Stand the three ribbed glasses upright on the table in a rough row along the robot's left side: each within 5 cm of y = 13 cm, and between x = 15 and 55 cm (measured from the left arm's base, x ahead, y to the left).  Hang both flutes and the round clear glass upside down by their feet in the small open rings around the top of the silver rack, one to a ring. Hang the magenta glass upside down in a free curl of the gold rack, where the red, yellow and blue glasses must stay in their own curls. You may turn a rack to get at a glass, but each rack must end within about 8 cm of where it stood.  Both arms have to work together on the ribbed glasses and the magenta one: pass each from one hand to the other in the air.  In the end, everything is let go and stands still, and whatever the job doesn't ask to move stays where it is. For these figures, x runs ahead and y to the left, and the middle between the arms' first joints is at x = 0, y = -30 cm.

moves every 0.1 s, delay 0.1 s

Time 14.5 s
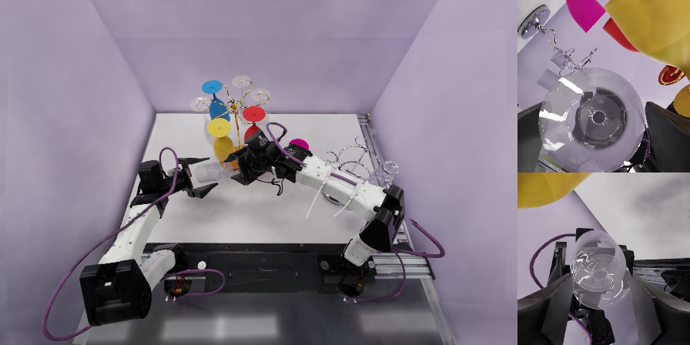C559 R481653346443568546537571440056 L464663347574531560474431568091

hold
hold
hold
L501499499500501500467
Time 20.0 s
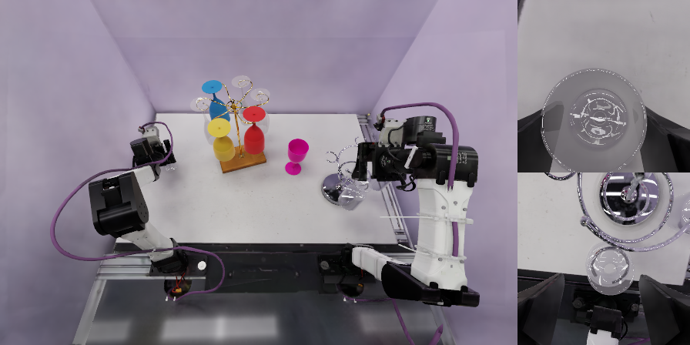C559 R582637334486581557599510511074 L394698390483553583598498522068

L498503499
hold
hold
hold
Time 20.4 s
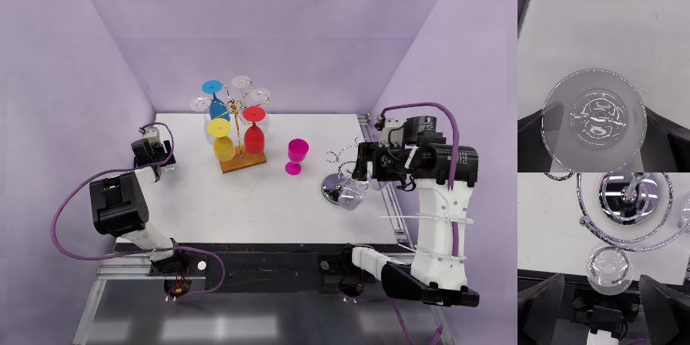C559 R582637334486581557599510510074 L393698390481552583597500523068

hold
hold
hold
R502507500 L501501499500501499524
R505516499500500501500 L501501499500501499524
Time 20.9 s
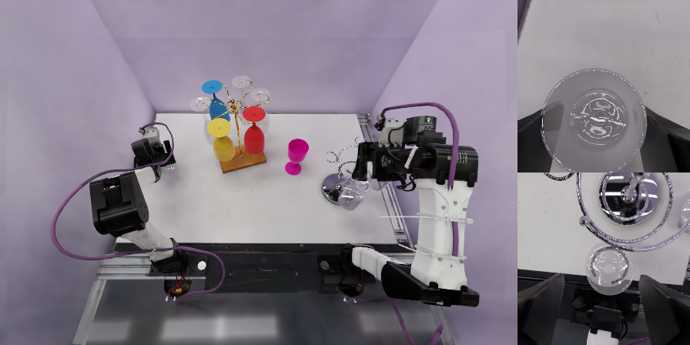C559 R583637334486581557599510510074 L393698390480552583597500523071

R505522499 L502494491500500499520
R504522501 L505490481
R501516504503498500500 L508479467
R500514505504498500500 L510467459
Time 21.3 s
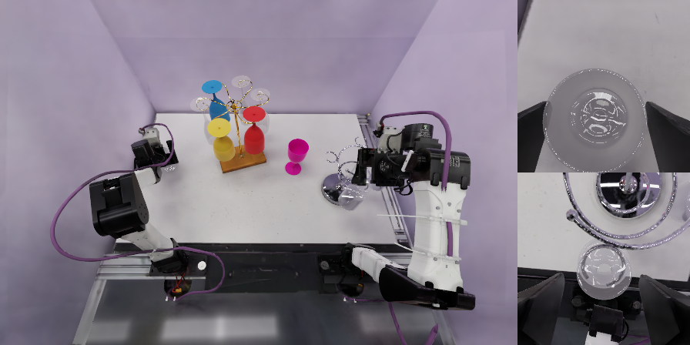C559 R584644333486583553599512508074 L394696387480551584597500523091

R500509505504499500500 L517466455498500489500
R500505504504499500500 L524474455495501479500
R500500504504499499500 L536489454492501464500
R500500504503499499500 L544498453489501452500
